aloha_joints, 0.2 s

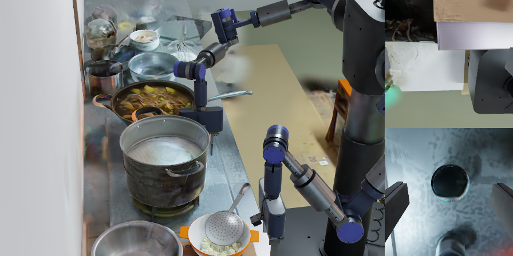R joints 158 -66 -154 -69 73 85 -32, 513 -118 83, 1 22 -98, 100 -4 0, 63. L joints 59 82 -91 -108 -13 141 -19, 405 473 183, -3 0 -100, -2 -100 0, 90. Camera 806 1764 1453, -11 -83 -55, -99 14 0
[1.024, 1.434, -1.597, -1.889, -0.231, 2.455, -0.333, 1.00, 2.763, -1.160, -2.694, -1.208, 1.277, 1.491, -0.563, 0.70]

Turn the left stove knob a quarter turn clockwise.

[1.021, 1.431, -1.601, -1.891, -0.233, 2.459, -0.331, 1.00, 2.763, -1.159, -2.697, -1.207, 1.278, 1.489, -0.563, 0.69]
